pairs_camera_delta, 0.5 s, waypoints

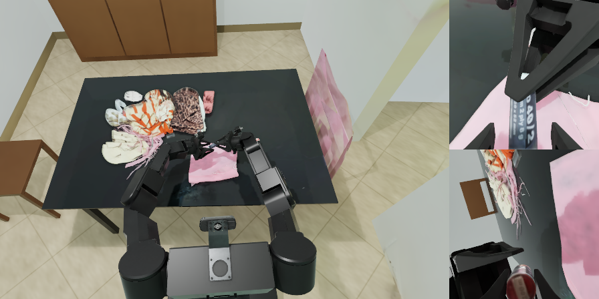R -36 -28 1307, -89 6 46, 38 68 63, 18. L -72 -12 1307, 83 -8 55, 41 76 -50, 42. Camera 1211, 0 -55 -84

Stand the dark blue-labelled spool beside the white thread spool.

R: position x=+23 y=-2 z=-8 rotation rx=+1.1 ry=+1.4 rz=-1.2 grip=-6 | L: position x=-26 y=+3 z=-8 rotation rx=-0.9 ry=-2.0 rz=-2.1 grip=+2
